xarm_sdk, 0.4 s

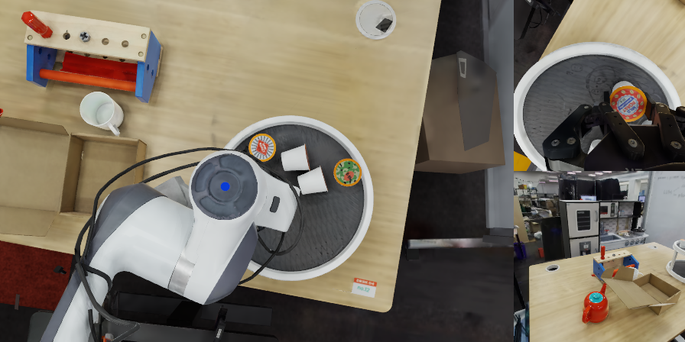R 500 -163 216, 0 0 -100, 84 54 0, 48. Camera 485 -200 1039, 7 1 -100, 11 -99 -1
arm.set_servo_cartesian([499.8, -163.3, 216.5, -180.0, -0.1, 123.0])
arm.set_gripper_position(458)

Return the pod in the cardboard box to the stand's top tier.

arm.set_servo_cartesian([504.5, -168.3, 212.2, -180.1, 0.2, 124.1])
arm.set_gripper_position(230)
